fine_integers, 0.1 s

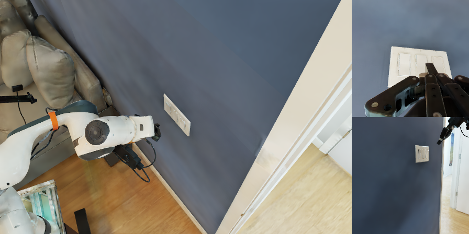R 581 102 465, 56 29 -78, -45 89 1, 0. Camera 449 -453 1515, 18 47 -87, 94 -35 0
58123,10248,46499,-5682,24075,2214,0

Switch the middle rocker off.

60383,10555,47364,-6173,23403,2413,27
